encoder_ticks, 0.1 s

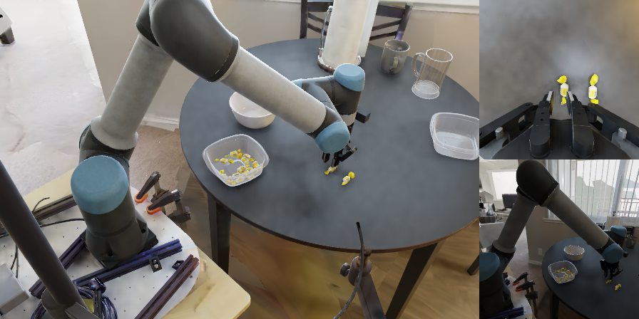R joints -212 -59 100 -131 -90 -33, 588 -217 46, -1 0 -100, 1 -100 0, 22. Camera -208 -646 916, 49 50 -71, 71 -70 0
-370,1380,3185,560,1021,1672,22

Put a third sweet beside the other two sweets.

-342,1239,3308,558,1010,1567,32
